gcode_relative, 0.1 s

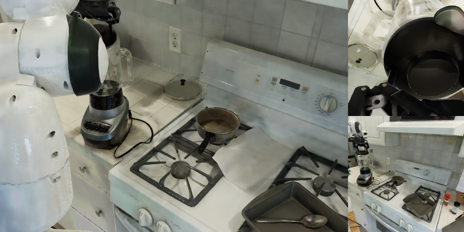R 366 615 390, 20 27 -94, -82 57 -1, 85. Camera 6 -371 827, 44 67 -60, 84 -55 0

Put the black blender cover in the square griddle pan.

G91 G1 X0.0 Y0.0 Z0.0 A0.0 B0.0 C0.0 S84.8
